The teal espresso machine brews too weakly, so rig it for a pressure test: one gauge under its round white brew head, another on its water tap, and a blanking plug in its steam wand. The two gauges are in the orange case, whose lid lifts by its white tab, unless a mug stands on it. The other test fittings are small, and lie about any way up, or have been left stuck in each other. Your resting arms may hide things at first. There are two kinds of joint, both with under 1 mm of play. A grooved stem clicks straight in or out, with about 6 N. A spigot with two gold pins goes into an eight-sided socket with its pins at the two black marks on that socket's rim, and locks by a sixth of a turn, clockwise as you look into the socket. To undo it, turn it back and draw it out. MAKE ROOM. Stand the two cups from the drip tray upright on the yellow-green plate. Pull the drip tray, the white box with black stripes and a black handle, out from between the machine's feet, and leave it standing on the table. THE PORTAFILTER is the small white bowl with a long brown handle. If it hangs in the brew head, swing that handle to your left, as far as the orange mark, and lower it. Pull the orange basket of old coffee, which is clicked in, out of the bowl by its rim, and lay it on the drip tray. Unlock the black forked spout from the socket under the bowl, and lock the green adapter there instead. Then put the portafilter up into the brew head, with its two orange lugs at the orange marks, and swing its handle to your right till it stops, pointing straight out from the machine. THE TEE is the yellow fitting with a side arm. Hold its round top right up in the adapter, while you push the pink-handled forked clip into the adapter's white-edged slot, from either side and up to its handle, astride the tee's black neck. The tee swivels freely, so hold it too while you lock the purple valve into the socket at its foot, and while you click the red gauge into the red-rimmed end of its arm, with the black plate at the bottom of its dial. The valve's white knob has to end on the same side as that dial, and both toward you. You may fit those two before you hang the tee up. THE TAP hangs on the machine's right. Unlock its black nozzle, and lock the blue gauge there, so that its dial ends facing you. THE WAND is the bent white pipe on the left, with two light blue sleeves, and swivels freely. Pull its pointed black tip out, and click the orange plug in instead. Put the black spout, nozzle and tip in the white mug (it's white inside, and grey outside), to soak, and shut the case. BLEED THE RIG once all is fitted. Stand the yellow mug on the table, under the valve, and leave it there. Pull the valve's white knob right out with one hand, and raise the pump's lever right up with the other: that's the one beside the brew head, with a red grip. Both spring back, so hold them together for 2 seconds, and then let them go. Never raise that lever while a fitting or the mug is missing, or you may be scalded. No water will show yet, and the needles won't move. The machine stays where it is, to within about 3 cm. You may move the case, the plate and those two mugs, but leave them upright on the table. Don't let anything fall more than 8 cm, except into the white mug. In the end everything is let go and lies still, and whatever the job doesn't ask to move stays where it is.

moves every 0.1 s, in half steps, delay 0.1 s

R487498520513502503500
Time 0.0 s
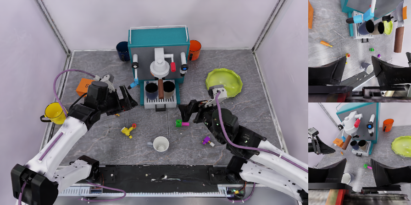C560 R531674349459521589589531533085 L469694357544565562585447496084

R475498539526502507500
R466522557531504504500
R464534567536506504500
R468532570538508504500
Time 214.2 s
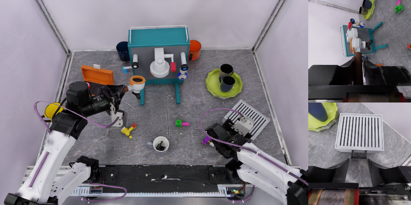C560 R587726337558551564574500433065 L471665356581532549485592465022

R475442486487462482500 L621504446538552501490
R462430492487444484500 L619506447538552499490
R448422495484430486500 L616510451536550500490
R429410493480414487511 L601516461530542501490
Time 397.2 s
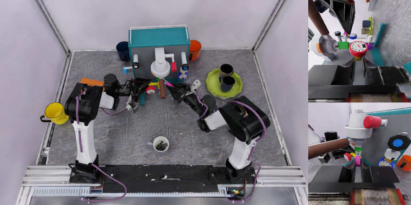C560 R512693383427477565567498574013 L493706393600501504499600500020

L502488495
L502488495
L502490495
L501494497
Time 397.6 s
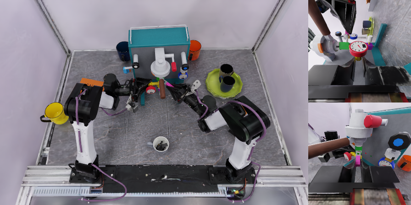C560 R512693383427478564566498575013 L493705393600501503499600501020

hold
hold
L500504500
L500504500
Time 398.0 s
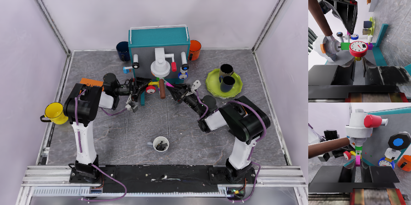C560 R512693382427478564566498575013 L493704392600501503499600502020

L500504500
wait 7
L500496500
L500490500503500501490
L500488500
L502482499504502503490
L500476500505502502490
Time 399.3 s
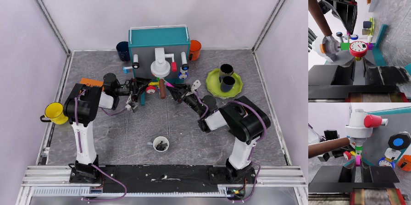C560 R512693382427478564566498575013 L493704392600501503499600501020

L501474502507502501490
L501472502510502502490
L501470502510504502490
L501470502510504502490
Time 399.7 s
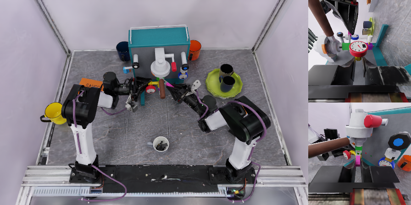C560 R512693382427478564566498575013 L493703392600502503497600500020

L504464503512504501490
L504460503513506500490
L504458503515506499490
L504460503515506499490
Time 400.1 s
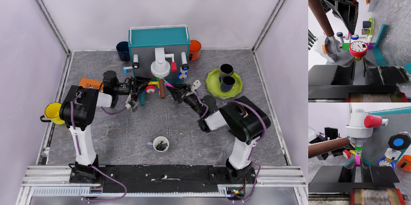C560 R512693382426478564566498575013 L492702392600504503496600500020

L504464503513506498490
L504470503513506498490
L504470503513506498490
L504470503513506498490
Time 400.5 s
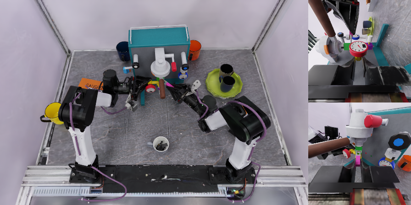C560 R512693382426478564566498575013 L492701392600505503495600501020

L504470503512506496490
L504472503510506497490
L503480501506504499490
L502484499505504497490
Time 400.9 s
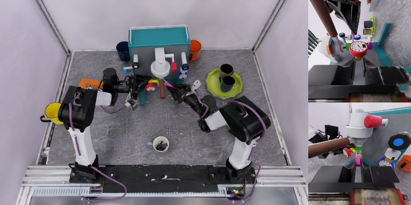C560 R512693382427478564566498575013 L493699393600504502495600503020

L500486500505502497490
L500486500508502498490
L502492499506502499490
L502498499504502498490
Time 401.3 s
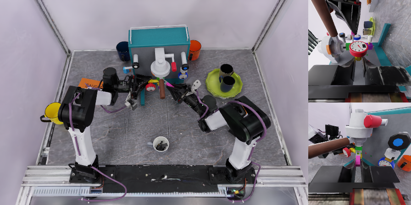C560 R512693382427478564566498575014 L493699393600505502495600503020

L502502499
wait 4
R498496501498506501490
R497492499493514499490
R497494504493514499490
R496496506496512500490
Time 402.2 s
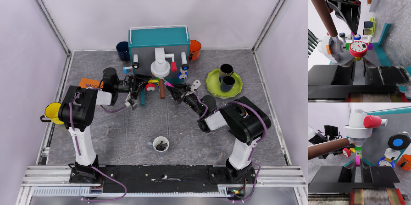C560 R512693383427478565567498574014 L493699393600504502496600503020

R496498509500506500490
R493498513
R487498515
R486498516
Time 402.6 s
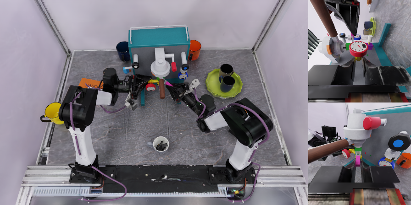C560 R511693383430480568570500572014 L493699393600504501496600504020

R487498513
R487498513
R487498513
R488498513
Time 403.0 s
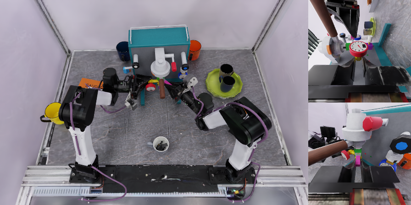C560 R509692385430481569570501572014 L493699393600504501496600504020

R487498513
R487496513
R487496513
R491498509
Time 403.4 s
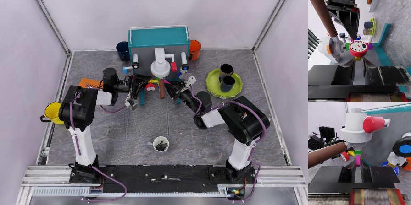C560 R508692386430481569570501572014 L493699393600504501496600504020

R494498505
R496498504
R496498504
R496498504
R496498502
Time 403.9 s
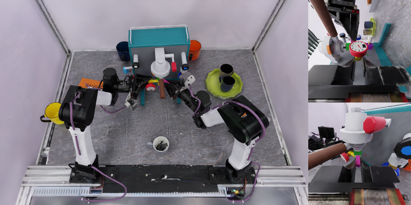C560 R507692387430481569570501572014 L493699393600504501496600504020

R496496502
R498496501
R498496501
R498496501
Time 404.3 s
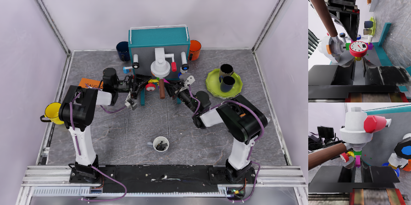C560 R507693388431480569571500571014 L493699393600504502496600504020

R501498502500494500490 L501506497496500502490
R503498505500490500490 L501512497494500501490
R505498506500484500490 L501516497492500502490
R504498509500478500490 L501520497487500502490
R504498507500482500490 L501520497489500501490
R503498505498488501490 L501520497489500501490
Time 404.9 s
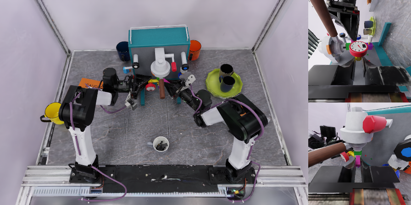C560 R507693388426480564566498575014 L493699393600504502496600505020

R503498505498494501490 L501520497489500501490
R503498505 L501520497487500502490
R503498505 L501520497487500502490
R503498505 L501520497487500502490
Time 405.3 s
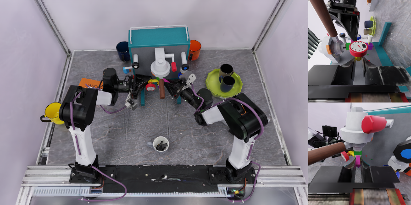C560 R507693388424480562564498577014 L493699393600504502496600506020

R503498505 L501520497487500502490
R503498505 L501520497487500502490
R503498505 L501518497487500502490
R503498505 L501518497489500501490
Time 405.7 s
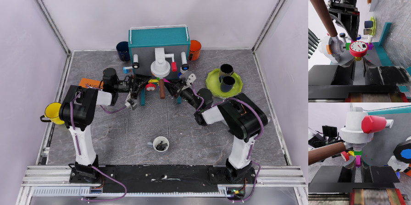C560 R507693388424480562564498577014 L493699393600503502497600505020

R502498504 L501518497490500503490
R502498504 L501518497490500503490
R503498505 L499516498490500503490
R503498505 L499516498492500502490
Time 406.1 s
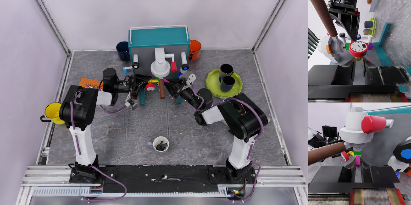C560 R508693388424480562564498577014 L493699393600503501497600504020

R502498504 L499510498494500501490
R500500500498500501490 L501504497498500501490
L502498499502502499490
R500500500500500500490 L502496499
L502498499502502499516
L502498499502502499516
L502496499502502499515
L494496510
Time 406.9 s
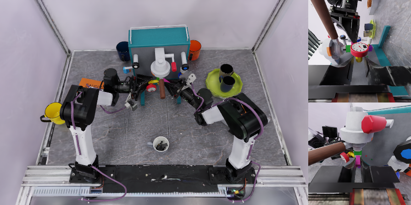C560 R507693388424480562564498577014 L494700391600503497497600504033

L486496521503490501500
L484496521503488501500
L489496519503490501500
L489496519503490501500
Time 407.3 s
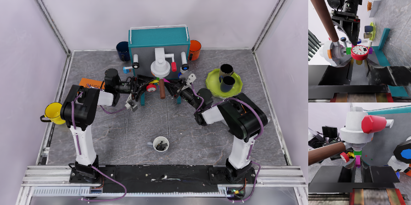C560 R507693388424480562564498577014 L495699390600502495498600505034

L490496516503492501500
L494496510
L498496505
L501496502
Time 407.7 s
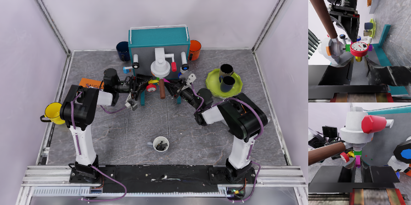C560 R507693388424480562564498577014 L494700392600503500497600505034

L502496499
L502496499
L502496499
L502496499
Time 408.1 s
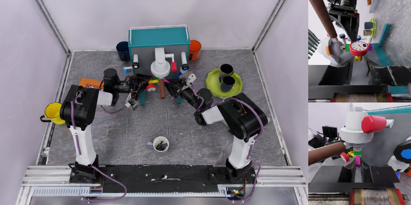C560 R507693388424480562564498577014 L494700392600503500497600505034

L501496497
L501496497
L501498497
L501496497
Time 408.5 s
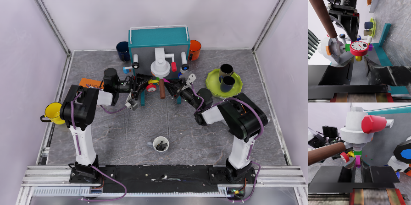C560 R507693388424480562564498577014 L494700393600503500497600505034

L501496497
L501496497
L501496497
L501496497
L501496497
L501496497
L501496497
L501496497
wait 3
R500500500500500500514
R500500500500500500512
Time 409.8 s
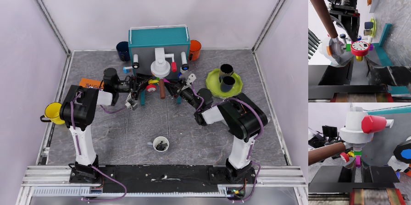C560 R507693388424480562564498577014 L494699392600503500497600506034

R500500500500500500511
hold
hold
hold
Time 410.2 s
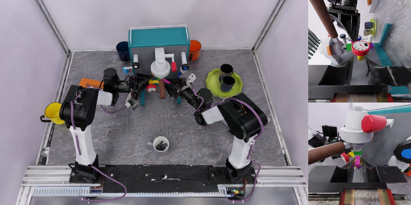C560 R507693388424480562564498577025 L494699392600503500497600506034

hold
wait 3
R499504498499500498513 L501502497497502499512
R499508498496500497513 L500504496497502499512
R508514489490498494510 L479506493497504499509
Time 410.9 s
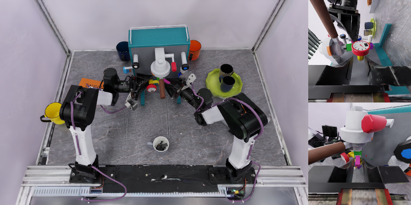C560 R507693388424480562564498577028 L494699392600503500497600506037

R520518481486498489500 L458510492
R530518471482498487500 L436512496494500501500
R536512464481496485500 L422514501490496503500
R539504458482496482500 L425520497472482507500
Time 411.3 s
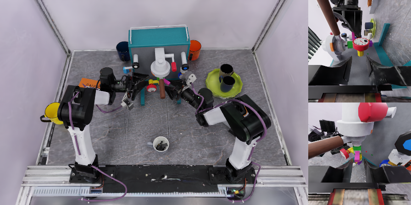C560 R509696387424487564564501577037 L490699392600502498498600505046

R541508453482494478500 L432526494458472510500
R538506454486494480500 L432534485436456512500
R531502460489494483500 L427542483420442513500
R519504470495494489500 L417546481407430511500
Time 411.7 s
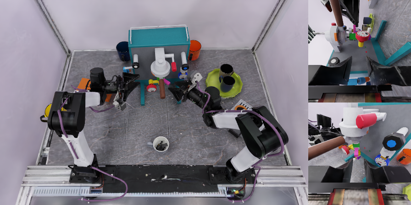C560 R516693383425496565565501576037 L479698392600505508495600494046

R509508478496494493500 L411546479401422507500
R503510483498494496500 L408550477399416504480
R502508486501494497500 L406556473399412499480
R502504486501494497500 L405560471401410494484
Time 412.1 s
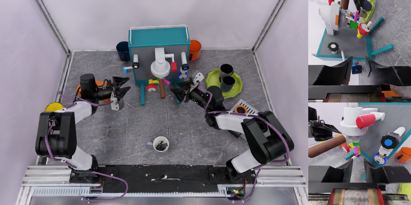C560 R518693381425500566566501575037 L466697386591519538501588453034

R502504486501494497500 L403562468402408491500
R500502487501494497500 L402562466406404487500
R500502487502494499500 L402560462410402485500
R501500488 L402558460417398481500
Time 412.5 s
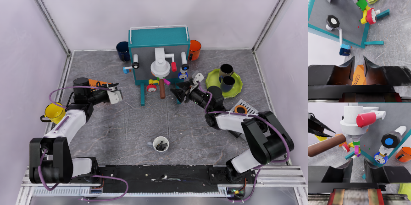C560 R518693381424500565565501576037 L456697382575532558524569432026

R500496491 L401554458421396481500
R500490496 L402546460429394479500
R499490498 L402534462438392479500
R500494500 L401516467449390479500
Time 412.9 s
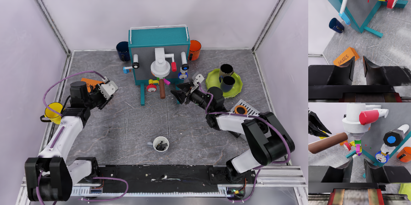C560 R518694379423501563563501577037 L443702375545552573565537434026

L400506470457388481500
L398502471464386482500
L400504470469386482500
L394504468477384485500
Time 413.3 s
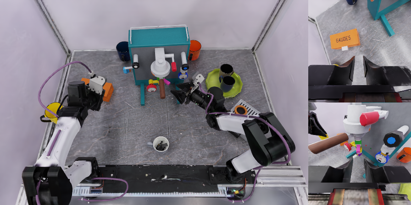C560 R518694379423501563563501577037 L432702369514565575593518467026

L393502469482382487500
L386500470491380491500
L383500471495380494500
L378504471501380497500
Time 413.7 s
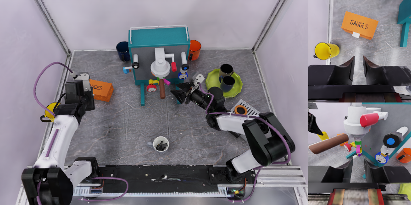C560 R518693379423500563563500577037 L420702365483571568598508516026

L376506471505380502500
L371506471513380507500
L368502472517382512500
L364502474522388518500
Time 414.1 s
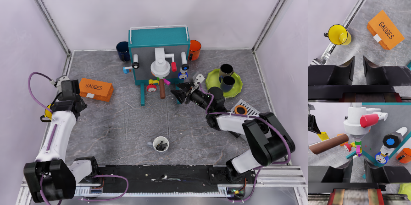C560 R518693379423499563563500577037 L405704360453572551576505564026

L364502474523392524500
L374506476522406527500
L383508480521418530500
L407508484515438526500
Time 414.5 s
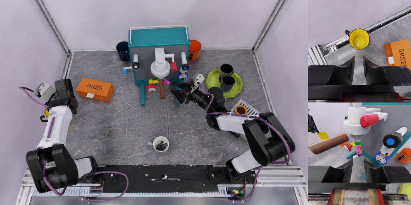C560 R518693379423499563563500577037 L388707356431566527538502592026

L428512485506454521500
L453510487502472517500
L468508489498482514500
L475504490497486513500
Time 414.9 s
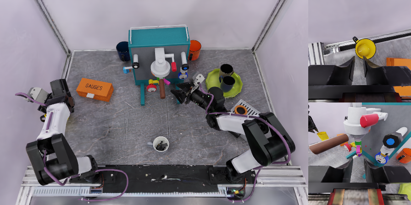C560 R518693379423499563563500577037 L380708356423562517520498598026

L479506488495488512500
L480508487494488510500
L480508487492490511500
L483510488493492508500
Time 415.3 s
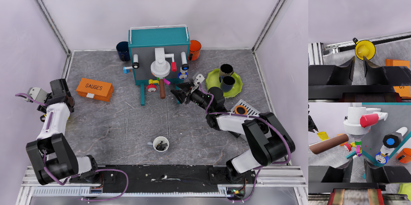C560 R518693379423500563563500577037 L379707356422560516518497598026

L487508491494494505500
L492504493496496504500
L496502497
L499500498
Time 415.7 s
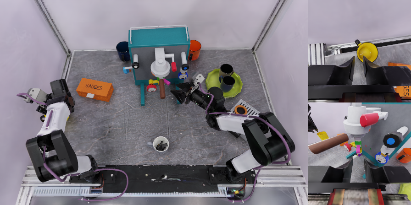C560 R518693379423500563563500577037 L377708355419558512515500599026

hold
L504502500
L504502500
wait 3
L493508504502502499500
L483516506503504501500
L480524505
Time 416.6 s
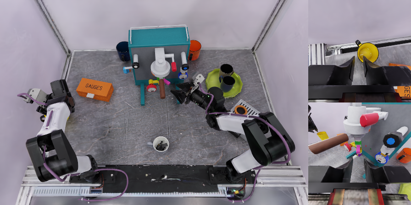C560 R518693379423500563563500577037 L377709354419557511514500599026

L479528506
L484530513
L487530515505504497500
L491530513503504496500
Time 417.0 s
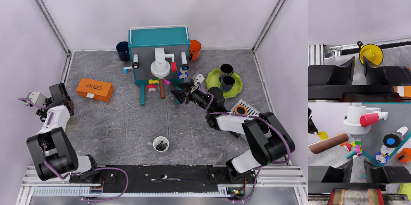C560 R518693379423500563563500577037 L374713353418556511513501599026

L493530508
L495522507
L497512508
L500506509
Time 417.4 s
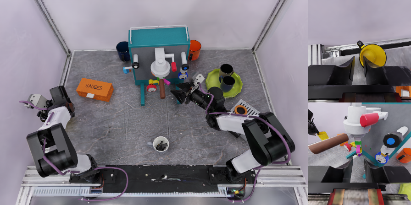C560 R518693379423500563563500577037 L373717353418556510513501599026

L500506509
L500506509
L502506508
L501504506
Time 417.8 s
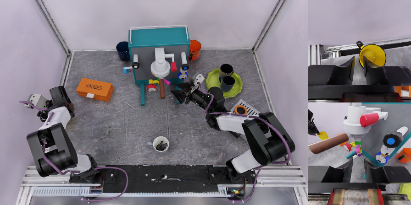C560 R518693379423500563563500577037 L372718353418556511514500599026

L500502504
hold
L501500502499500498475
L500500500500498500475
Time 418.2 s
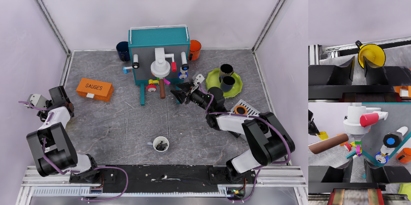C560 R518693379423500563563500577037 L373718354419557513515500599021

L500500500498498501485
hold
hold
hold
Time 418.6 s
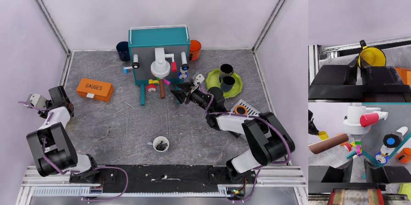C560 R518693379423500563563500577037 L372718354419557513515499599005

hold
L500500496
L500500496
L500500496
L500500496
L500500496
L500500496
L500500496
L500500496
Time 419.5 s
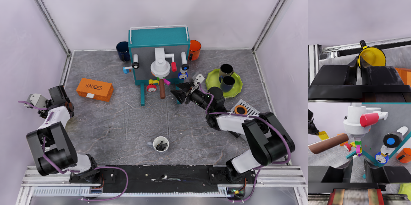C560 R518693379423500563563500577037 L372718354419557512515499599006

L500500496
L499490494
L499478494
L498474496
